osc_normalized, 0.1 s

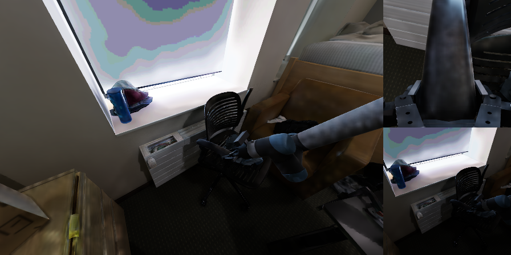R 477 595 -55, 48 37 -79, 61 -79 0, 50. Camera 119 874 488, 74 -15 -65, -18 -98 2

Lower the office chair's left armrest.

[0.002, 0.001, -0.006, 0.000, 0.000, 0.000, 0.30]
